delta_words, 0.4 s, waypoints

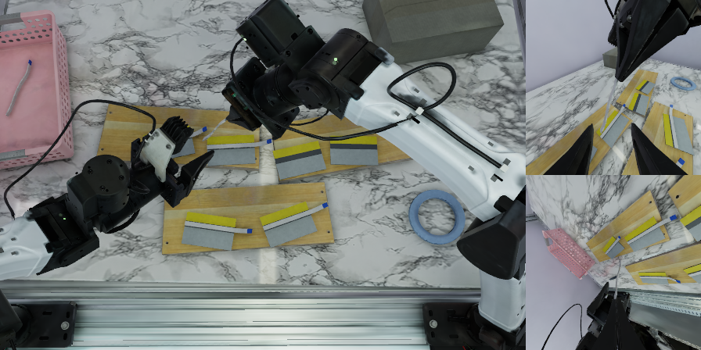R -35 643 298, -56 82 8, 65 50 -57, 1. L -95 686 264, 68 31 67, 69 3 -72, 49. Camera 849, 1 95 30, 100 -1 0

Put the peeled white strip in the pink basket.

R right 1 up 3 tipaway 1 tipleft 1 close 1 L right 1 up 1 away 1 tipaway 0 open 1
